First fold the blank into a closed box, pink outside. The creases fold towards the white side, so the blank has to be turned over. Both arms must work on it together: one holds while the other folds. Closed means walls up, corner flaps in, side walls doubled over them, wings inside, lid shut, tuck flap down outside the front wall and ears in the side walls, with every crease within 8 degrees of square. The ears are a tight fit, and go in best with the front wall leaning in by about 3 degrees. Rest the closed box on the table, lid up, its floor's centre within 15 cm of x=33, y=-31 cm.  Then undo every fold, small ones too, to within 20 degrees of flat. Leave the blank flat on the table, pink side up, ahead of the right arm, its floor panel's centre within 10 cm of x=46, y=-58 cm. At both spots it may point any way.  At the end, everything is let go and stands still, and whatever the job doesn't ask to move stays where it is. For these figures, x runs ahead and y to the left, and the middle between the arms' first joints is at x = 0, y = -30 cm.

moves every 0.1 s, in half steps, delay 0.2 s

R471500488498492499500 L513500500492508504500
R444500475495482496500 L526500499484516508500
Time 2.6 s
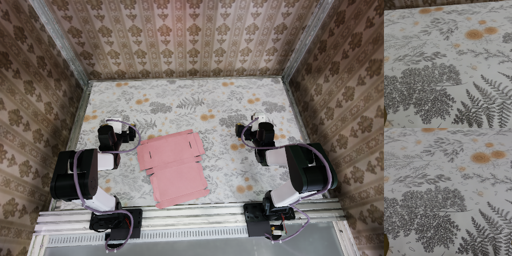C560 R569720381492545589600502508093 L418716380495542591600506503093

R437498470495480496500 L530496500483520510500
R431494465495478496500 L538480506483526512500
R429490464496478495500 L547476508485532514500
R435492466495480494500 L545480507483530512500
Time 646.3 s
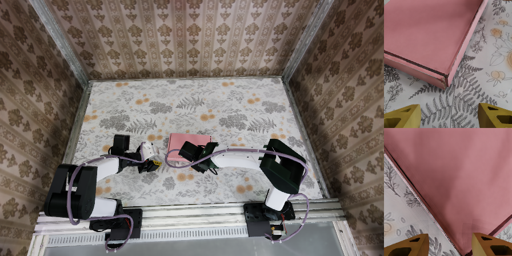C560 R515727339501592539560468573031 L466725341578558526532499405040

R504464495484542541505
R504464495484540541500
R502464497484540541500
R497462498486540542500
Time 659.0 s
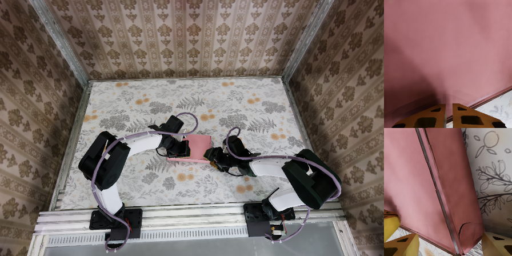C560 R517730339435570531562572468046 L497729345552585499585448489000

R475470486505492514500 L451578463487500528500
R476470482505492514500 L451578463487500528500
R475472476506490515500 L451578463487500528500
R476474472505490516500 L451578463487500528500
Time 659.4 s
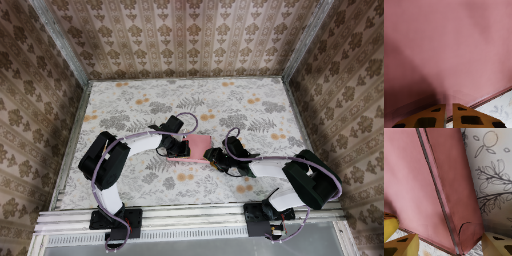C560 R517730339437570533562571468046 L497729345552585499585448489000

R476476469502488517500 L451578463487500528500
R477476468502490517500 L451578463487500528500
R479478472501490516500 L451578463487500528500
R479478474501488516500 L451578463487500528500
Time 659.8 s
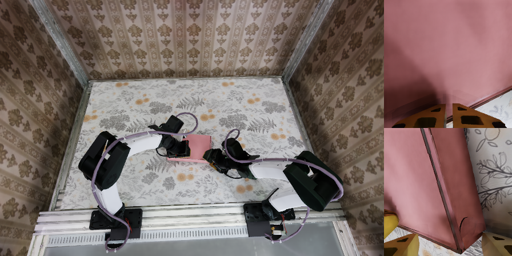C560 R517730338437570535563572469046 L497729345552585499585448489000

R483478480501490516500 L451578463487500528500
R488482483500492513500 L451578463487500528500
R502494484496496505500 L451578463487500528500
R509504484 L451578463487500528500
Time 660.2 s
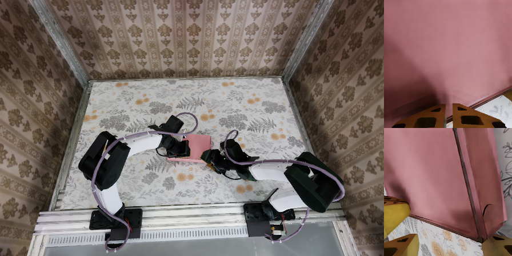C560 R513727337432565534559576473046 L497729345552585499585448489000

R512508484 L451578463487500528500
R514516485494500495500 L451578463487500528500
R514518488494500495500 L451578463487500528500
R512516491494500495500 L451578463487500528500
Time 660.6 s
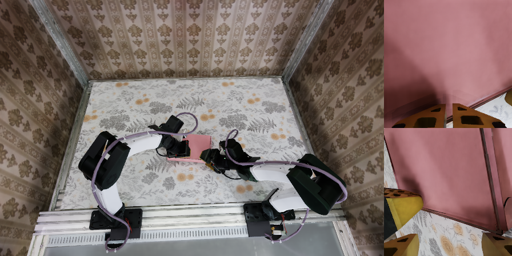C560 R512725336429563533557578474046 L497729345552585499585448489000

R508512493 L451578463487500528500
R506508495 L451578463487500528500
R504506498 L451578463487500528500
R503504500 L451578463487500528500
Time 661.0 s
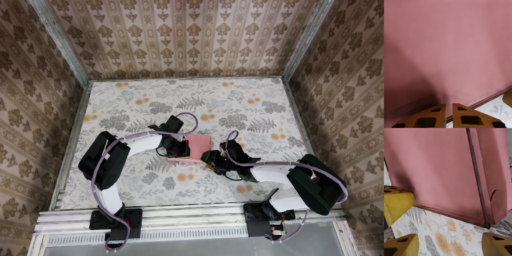C560 R513726335430564531558577473046 L497729345552585499585448489000

L451578463488500529500
L451578463487500528500
L449578464487500528500
L451578463485500529500
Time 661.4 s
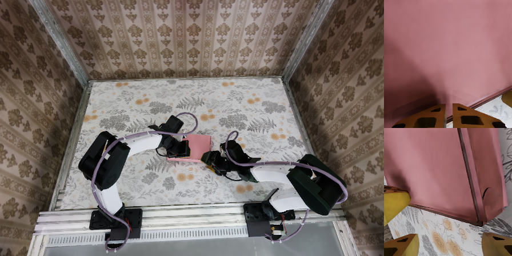C560 R514727334430565530559576472046 L497729345552585499585448489000

L449580459488500529500
L446582452488500529500
L445586446488500529500
L443586442485500529500
L443590437483500532500
L439592431480500533500
L438594426479500534500
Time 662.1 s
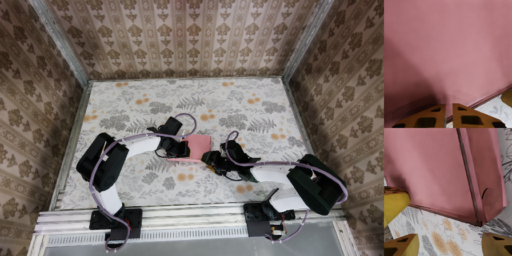C560 R514727334430565530559576472046 L497729345554584502583446487000

L436596419478500536500
L434598415477500538500
L434598415474498538500
L436598416471500538500
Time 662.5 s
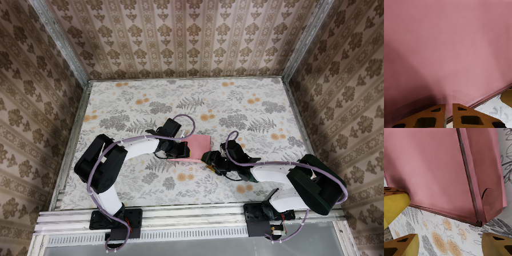C560 R514727334430565530559576472046 L497729345557582506582445484000

L433600409470500540500
L432602408467500540500
L432600411467500540500
L435598413467500540500
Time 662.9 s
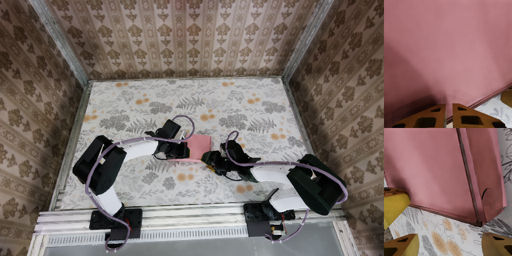C560 R514727334430565530559576472046 L497728345557582508582445484000

L434598412467500540500
L432600411466500542500
L432600411466500542500
L434600412466500542500
L433600409464500541500
L432602408464500541500
L432602408466500542500
L433602409466500542500
L434600412466500542500
L434600412465500539500
L500500500500500500500
hold
L497502498
L495506496
L494506495
L495506496
L494506495
L494506495
L494506495
R510502500502494501500 L494500495
R520502497502488501500 L496496495
R526504495501482498500 L492496497497498510500
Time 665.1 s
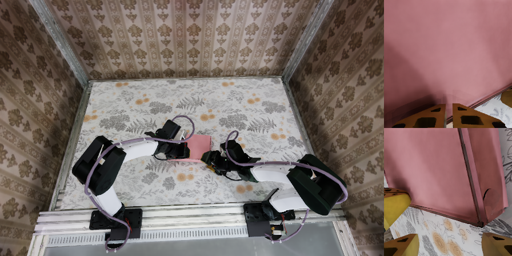C560 R514726335430565531558576472046 L497728345557582508582445483000

R526508485501476498500 L490496500496496519500
R519510482500472497500 L489496502496494525500
R510508483498468499500 L491498506497492528500
R502510484498466499500 L489502504497492530500
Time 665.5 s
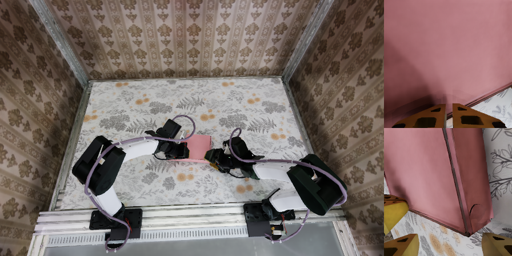C560 R518727337428564528559577476046 L496728344552585506585449485000

R500512487498466499500 L486510505496490532500
R500516483497466498500 L482512504495490534500
R502514484497466498500 L482512504495490534500
R499512482496472499500 L485512504496492525500
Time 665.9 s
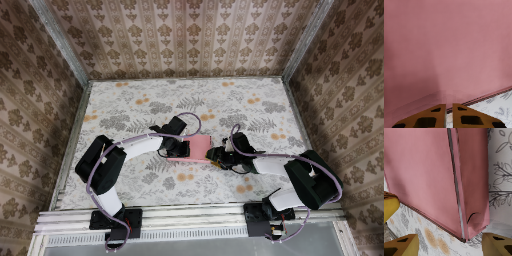C560 R519727338426564519562577484046 L495726345541591506591460488000

R497512480496480499500 L488510503498494516500
R497512478496486499500 L489514502499494512500
R496512482494490498500 L493516502501496508500
R496510485494492498500 L496518505501496506500
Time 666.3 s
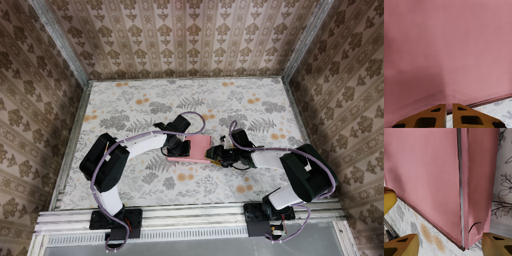C560 R519728339424564513563577490046 L494727345534594505594467490000

R496508485493494500500 L499518504
R499508482494494501500 L501522506
R500508480493494500500 L502522504
R500508480493494500500 L504522505
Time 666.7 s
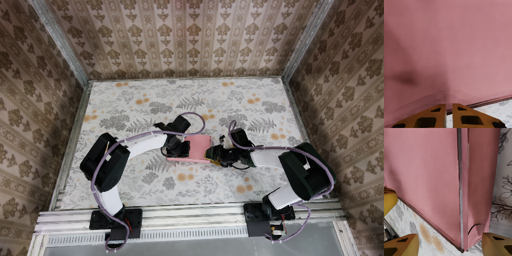C560 R518728339424564513563577491046 L493728345532595504594468491000

R500508480494494498500 L505522506
R500508483496496499500 L505520506
R501508486 L505518506
R502506491 L504518508
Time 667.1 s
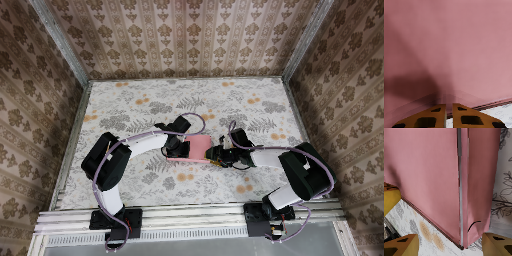C560 R518728338424564511563577491046 L493729345532595504595468492000

R503508492 L504518508
R503508492 L504518505
R503508492 L502516507
R502506494 L501516506
